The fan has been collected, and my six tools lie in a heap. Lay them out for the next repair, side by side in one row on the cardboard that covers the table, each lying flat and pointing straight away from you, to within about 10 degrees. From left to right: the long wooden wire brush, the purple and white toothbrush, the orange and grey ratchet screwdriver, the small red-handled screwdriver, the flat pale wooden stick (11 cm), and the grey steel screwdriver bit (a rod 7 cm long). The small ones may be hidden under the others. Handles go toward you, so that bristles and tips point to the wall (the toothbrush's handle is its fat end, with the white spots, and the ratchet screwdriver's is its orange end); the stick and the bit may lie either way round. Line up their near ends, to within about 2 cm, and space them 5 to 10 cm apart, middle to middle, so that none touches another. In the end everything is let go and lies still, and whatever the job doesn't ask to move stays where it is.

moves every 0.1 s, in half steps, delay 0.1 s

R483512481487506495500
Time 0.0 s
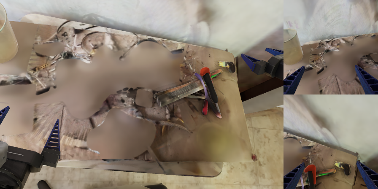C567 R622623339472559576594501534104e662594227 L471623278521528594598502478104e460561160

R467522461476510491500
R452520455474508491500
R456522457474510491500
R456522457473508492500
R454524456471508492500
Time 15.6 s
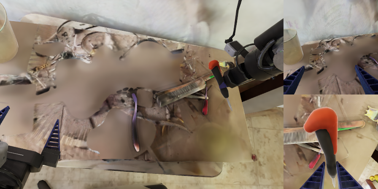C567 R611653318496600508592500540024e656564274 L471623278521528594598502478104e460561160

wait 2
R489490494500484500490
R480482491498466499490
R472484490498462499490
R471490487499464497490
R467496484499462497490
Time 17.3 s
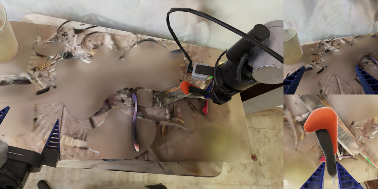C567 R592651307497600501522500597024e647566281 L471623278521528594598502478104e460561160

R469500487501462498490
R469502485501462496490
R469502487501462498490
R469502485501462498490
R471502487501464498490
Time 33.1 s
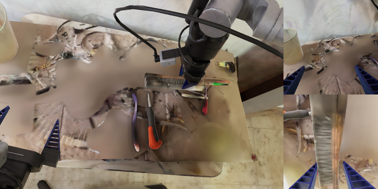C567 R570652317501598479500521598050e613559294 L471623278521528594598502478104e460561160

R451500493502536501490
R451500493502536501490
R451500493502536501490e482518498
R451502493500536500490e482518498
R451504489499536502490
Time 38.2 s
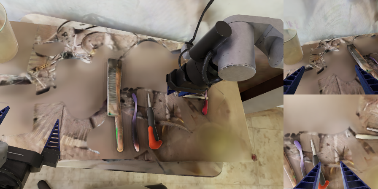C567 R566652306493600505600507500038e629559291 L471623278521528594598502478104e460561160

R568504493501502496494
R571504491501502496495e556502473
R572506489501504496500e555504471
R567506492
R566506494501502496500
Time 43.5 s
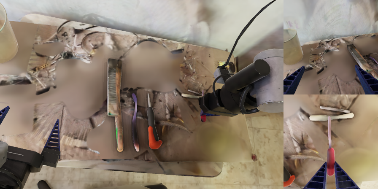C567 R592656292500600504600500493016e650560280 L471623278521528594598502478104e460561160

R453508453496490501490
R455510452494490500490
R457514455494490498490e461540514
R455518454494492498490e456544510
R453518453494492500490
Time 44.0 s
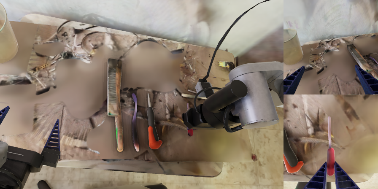C567 R578658279500600499600500503016e640568284 L471623278521528594598502478104e460561160

R471528473496494501490
R488538485
R495536490498498499490
R494530487
R496524492
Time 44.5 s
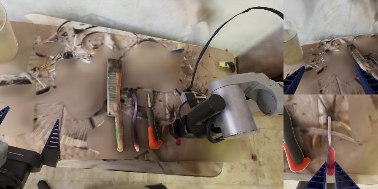C567 R572666273500600497600501507016e633575285 L471623278521528594598502478104e460561160

R498520493499498497490
R499512496
R501512496
R504514499
R503516499
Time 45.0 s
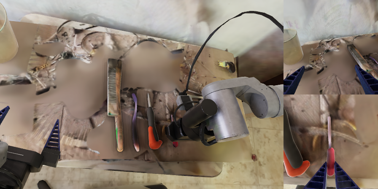C567 R571669272500600497600500508016e631577285 L471623278521528594598502478104e460561160

R503516499
R503510499
R503506499498500499519
R501504498498500499519
R501502498500500500514
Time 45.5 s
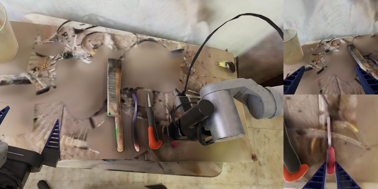C567 R571672272501600496600500508025e631579284 L471623278521528594598502478104e460561160

hold
R503502497
hold
hold
hold
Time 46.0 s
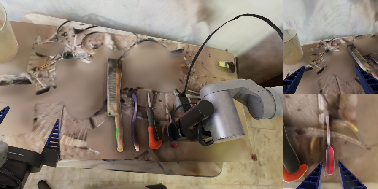C567 R571672272501600496600500508033e631578285 L471623278521528594598502478104e460561160

hold
R500474500
R500448500
R498444512501484503500
R500454517501470503500
R506462525502466501500
R509468533502464501500
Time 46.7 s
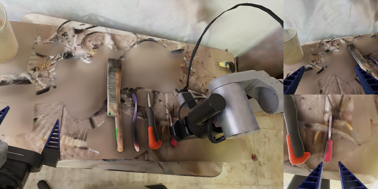C567 R572662273501600496597500522033e632572287 L471623278521528594598502478104e460561160

R512474538502466501500
R513480541503468499500
R514484543502466501495e509488499
R516486544502466501495e511490498
R515488541502468501500
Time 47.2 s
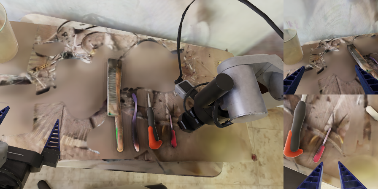C567 R576656283501600497584500554030e634566288 L471623278521528594598502478104e460561160

R515490541502466501500
R514492543502468501500
R516494544502468501500
R517496542500466500500
R517498542500466500500
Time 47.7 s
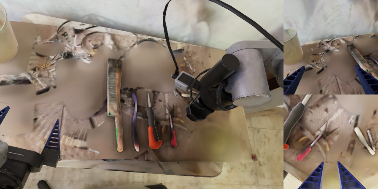C567 R580654293501600499562500579029e636562288 L471623278521528594598502478104e460561160

R516500544502466501494
R517502542502468501494
R518504540500468500500
R518506540500468500500
R510502525500482500500e506508496
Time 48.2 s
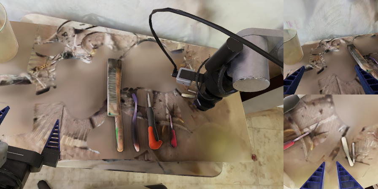C567 R585655304501600500533500595024e637560288 L471623278521528594598502478104e460561160

R510504520500486500500e506510496
R506508524499478502500
R508508526501480503500
R505504515500490500500
R506508508500492500500
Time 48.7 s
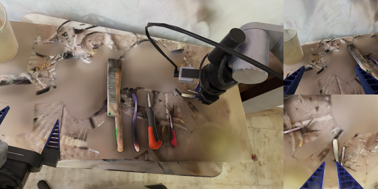C567 R587657310500600500516500599024e638561287 L471623278521528594598502478104e460561160

R504510508500488500500
R506512508500488500500
R503510510500490500500
R502510507500490500500
R502512507500490500500
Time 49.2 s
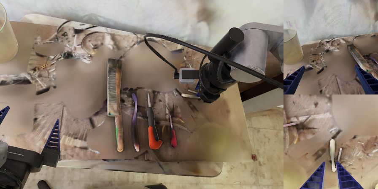C567 R588659312500600500506500600024e638562287 L471623278521528594598502478104e460561160

R502508505500494500500
hold
hold
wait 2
R496526501500506500500
R492552499500512500500
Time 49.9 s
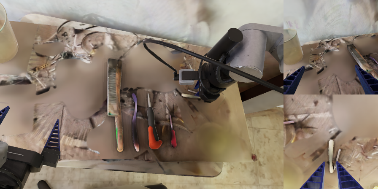C567 R588661313500600501503499600024e637563287 L471623278521528594598502478104e460561160

R496554494498508499500
R501542498
R500530500
R501524498
R500512500500500500476
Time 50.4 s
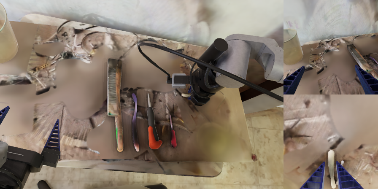C567 R587672313500600500507500600024e634569287 L471623278521528594598502478104e460561160

R501504498500500500476
R500500500500500500488
R500500500500500500488
R501500498500500500488
R501486498
R500470500
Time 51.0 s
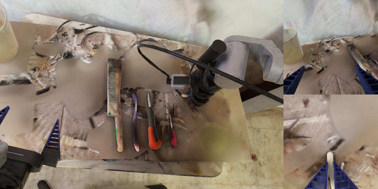C567 R587672312500600500507500600012e634569287 L471623278521528594598502478104e460561160

R497440503
R495420502
R494448504
R495484502e505502498
Re503510497
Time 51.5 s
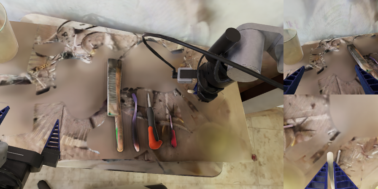C567 R587660313500600500507500600012e637563287 L471623278521528594598502478104e460561160

R496498499
R497498501
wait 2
R498490493500516500490
R498484487500532500490
R498488480500536500490
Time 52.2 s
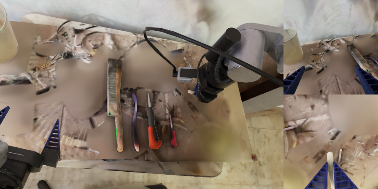C567 R587659311500600500516500599012e638564287 L471623278521528594598502478104e460561160

R500492477500536500490
R501498475500534500490
R501500475500534500490
R501500473500536500490
R502502475500536500490
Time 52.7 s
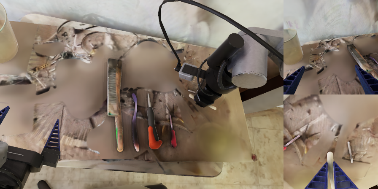C567 R587658306500600500545500589012e639564286 L471623278521528594598502478104e460561160

R501502475500536500490
R501502475500536500490
R501504475499534502490e513520488
R502506475500536500490e514522486
R501506475498536499490
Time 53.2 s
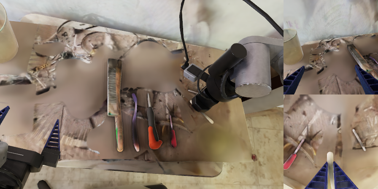C567 R586658300500600501573500569012e642567284 L471623278521528594598502478104e460561160

R499506474500534500490
R499506474500536500490
R501508473500536500490
R502508477500536500490
R502510475497536501490
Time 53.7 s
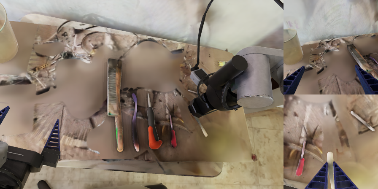C567 R586660292500600500593500536012e644571281 L471623278521528594598502478104e460561160

R501512479500536500490
R501514479500536500490
R499524485500524500490
R500530494500514500490e501528485
R502530494498510499490e500528487
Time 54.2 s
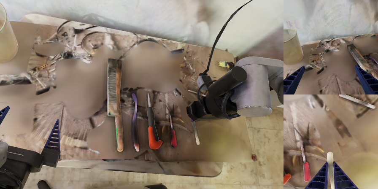C567 R586665288500600500600500509012e646574278 L471623278521528594598502478104e460561160

R501524496500508500490
R501518498500506500490
R501510496
R503510499
R503514499
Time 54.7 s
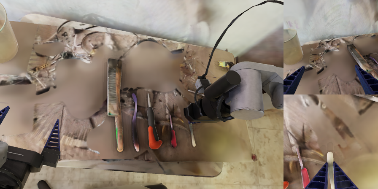C567 R586669288500600500600500504012e645578277 L471623278521528594598502478104e460561160

R503516499
R503516497
R503512499500502500519
R503508497500502500519
R501504498500500500515
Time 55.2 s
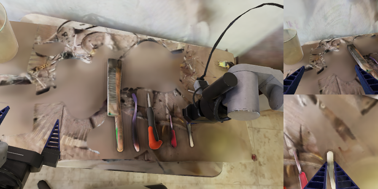C567 R586672288500600500600500503021e645580276 L471623278521528594598502478104e460561160

hold
hold
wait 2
R502476501
R502448501
R502448513502484501500
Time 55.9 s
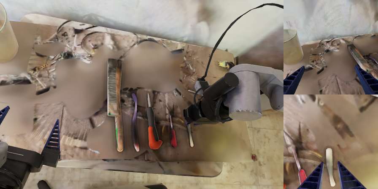C567 R587669287500600499600500503030e645579276 L471623278521528594598502478104e460561160

R503464522502466501500
R509478529500462500500
R511484534500462500500
R513488536500464500495
R513492536500464500495
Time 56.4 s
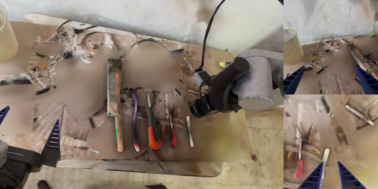C567 R588662293500600499594501534029e646572279 L471623278521528594598502478104e460561160

R514494537503464499495
R514496537503464499500
R513496534500464500500e497500501
R515498535500464500500e497502501
R511500536500464500500
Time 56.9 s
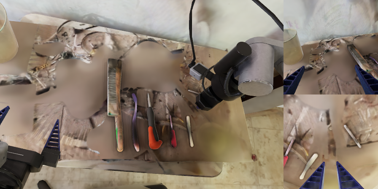C567 R592661302500600500575500566025e645570281 L471623278521528594598502478104e460561160

R511500536500464500500
R511502536500464500495
R513504534500464500495
R508502520500480500500
R507504517500484500500
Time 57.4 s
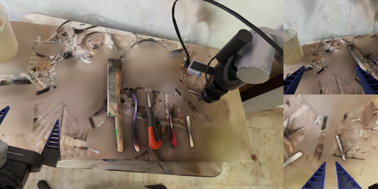C567 R595662311500600500550500587021e644569282 L471623278521528594598502478104e460561160

R506506519500478500500
R508504520500480500500
R502502511500488500500
R501504509500490500500
R501508509500486500500
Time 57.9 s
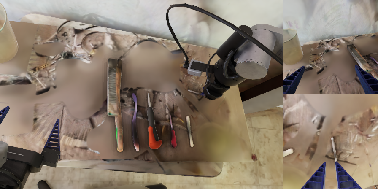C567 R596663314500600500535500594021e643569282 L471623278521528594598502478104e460561160

R503510510500486500500
R503508510500486500500
R505508510500486500500
R502506507500490500500
hold
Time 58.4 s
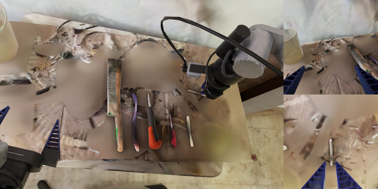C567 R597665316500600500523500597021e642569283 L471623278521528594598502478104e460561160

hold
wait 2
R501504503
R499510502
R501512498
R501514496
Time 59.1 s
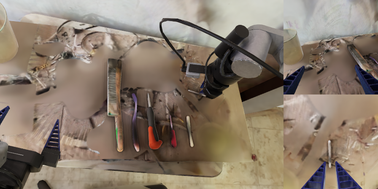C567 R597666317500600500522500598021e642570283 L471623278521528594598502478104e460561160

R503514499
R501512498
R501512498
R501514498
R501512498
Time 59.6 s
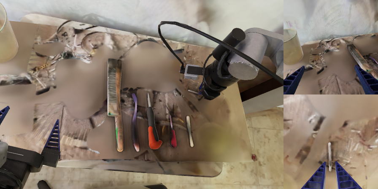C567 R597669317500600500522500598021e641572283 L471623278521528594598502478104e460561160

R501512498
R501514498
R501514496
R501510498
R501506498
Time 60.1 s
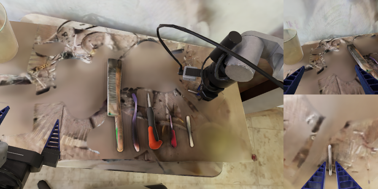C567 R597672317500600500522500598021e640573282 L471623278521528594598502478104e460561160

R501506498
R501506498
R501506498
R501506498
R500500500
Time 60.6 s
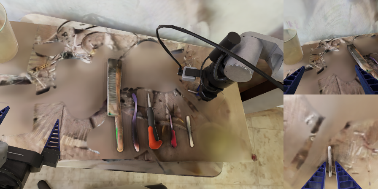C567 R597673317500600500522500598020e640574282 L471623278521528594598502478104e460561160

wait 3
R500500500500500500480
R500500500500500500480
R500484500500500500492
R500470500
R497440501
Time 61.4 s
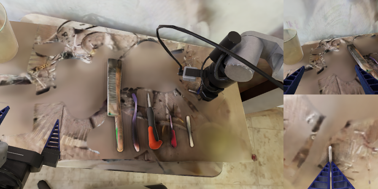C567 R597671317500600500522500598005e640573283 L471623278521528594598502478104e460561160

R497420501
R495448507
R496484505
hold
hold
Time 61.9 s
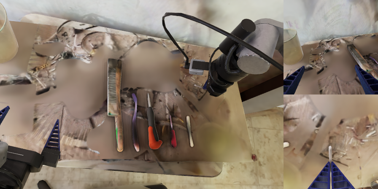C567 R597661317500600500522500598005e643567283 L471623278521528594598502478104e460561160

R501488485500516500496
R504476472500530500496
R505478463499534502496
R506488460499534502496
R507494456500534500496
R507496456500534500496
